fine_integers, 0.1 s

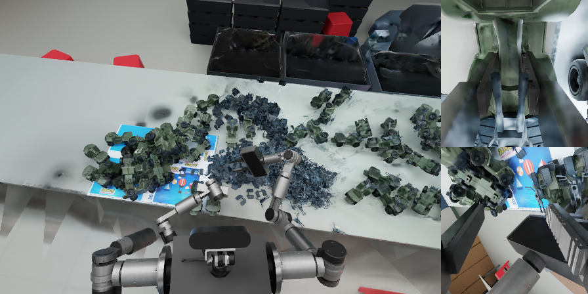R 496 -90 292, 19 77 -61, -47 -48 -74, 45. L 435 7 65, 19 -5 -98, 19 98 -2, 18. Camera -105 9 1384, 55 -3 -83, -4 -100 1
49606,-8984,29202,-21367,6410,601,4501,43466,719,6517,2713,29321,-533,1802

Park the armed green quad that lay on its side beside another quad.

49593,-8966,29176,-21369,6408,615,4618,43467,718,6517,2727,29344,-437,0
